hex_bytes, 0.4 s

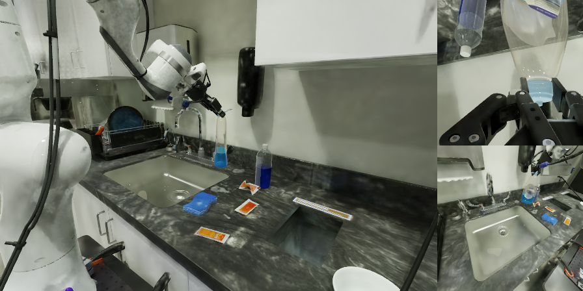R 6 109 883, 66 68 32, -45 1 89, 31. Camera 404, 0 27 96, 100 0 0

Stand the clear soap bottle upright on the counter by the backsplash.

6E974DA328927F5875FEB
